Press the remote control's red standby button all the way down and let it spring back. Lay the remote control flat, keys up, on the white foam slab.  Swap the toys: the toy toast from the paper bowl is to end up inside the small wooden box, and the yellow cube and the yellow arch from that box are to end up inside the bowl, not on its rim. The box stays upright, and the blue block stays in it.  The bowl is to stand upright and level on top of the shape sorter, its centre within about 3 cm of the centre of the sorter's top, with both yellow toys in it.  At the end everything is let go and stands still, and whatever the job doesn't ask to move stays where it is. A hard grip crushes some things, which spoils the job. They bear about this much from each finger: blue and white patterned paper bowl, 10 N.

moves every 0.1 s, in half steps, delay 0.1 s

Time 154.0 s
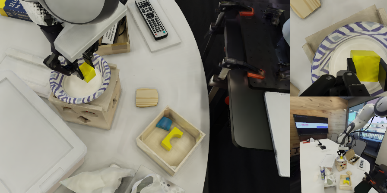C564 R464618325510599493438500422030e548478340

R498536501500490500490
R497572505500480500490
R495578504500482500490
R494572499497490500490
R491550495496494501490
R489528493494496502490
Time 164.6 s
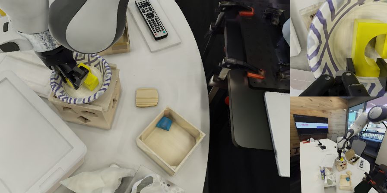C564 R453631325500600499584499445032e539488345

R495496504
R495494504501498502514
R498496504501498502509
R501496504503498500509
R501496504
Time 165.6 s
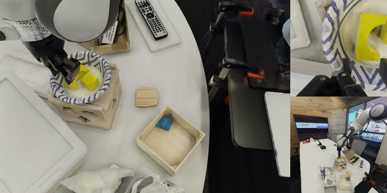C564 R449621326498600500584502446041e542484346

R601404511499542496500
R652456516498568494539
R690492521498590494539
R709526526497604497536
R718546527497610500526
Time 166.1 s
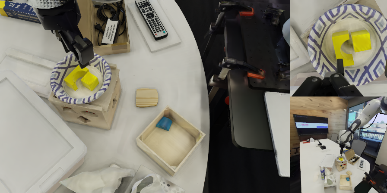C564 R465609329499600501562501421058e555471346

R691564523497596503516
R663572520497582503506
R617580514498562501500
R583588510498546501500
R549604507498532501500
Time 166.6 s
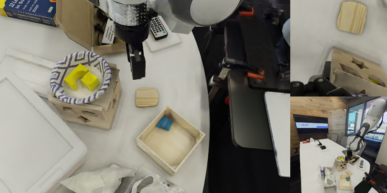C564 R494623332499600500516500401080e560467345

R529622504500524500500
R516640500500516500500
R505652496500510500500
R495648494499508498500
R489640493499508498500
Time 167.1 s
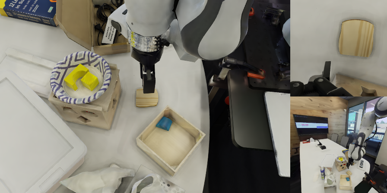C564 R500644334498600501508501400080e547479341

R488596494499508498500
R488556494498508501500
R491524495498508501500
R493504495498508501500
R496498495497508500500
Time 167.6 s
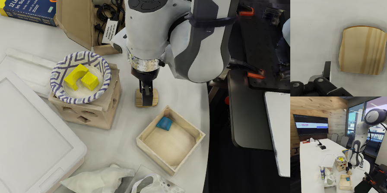C564 R498659334498600501508501400080e537493339

R499498496499508498500
R503498497499506498500
hold
R504498499
R503498500
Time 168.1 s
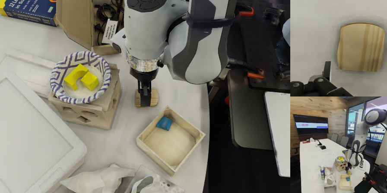C564 R498659333498600500505500400080e537493339

R504498502
R504498502
hold
R504498499
hold
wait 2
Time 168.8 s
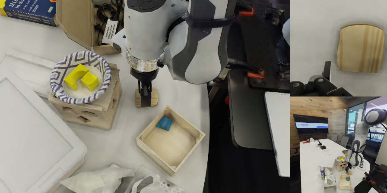C564 R498659333498600500505500400080e536493339

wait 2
R500530500500508500500
R499564498500514500500
R499568498500512500500
R493566498501508502500
R489552499
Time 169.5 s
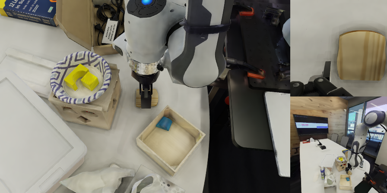C564 R500663333500600500500500400080e535495339

R486538499
R486528499499500506500
R486522499499500506500
R487518500499500506500
R489518499499500506500
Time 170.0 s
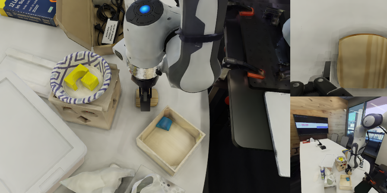C564 R499667333501600500499500400080e533499339

R490518500499500506500
R493518501
R496514501
R496508501
hold
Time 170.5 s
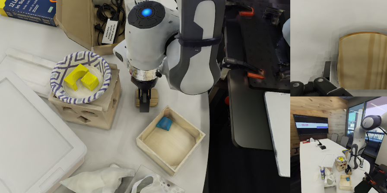C564 R498669333499600500499500400080e532502339

hold
R500494500
R502496499
R503496500
R503496500
R503496500
R503496500
R503496500
R503496500
R503496500500500500460
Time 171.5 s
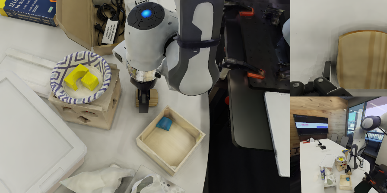C564 R498670333498600500499500400080e532502339

R503494500500500500460
R503494500500500500460
R507494505502500499460
R509496505502500499460
R507496505502500499460
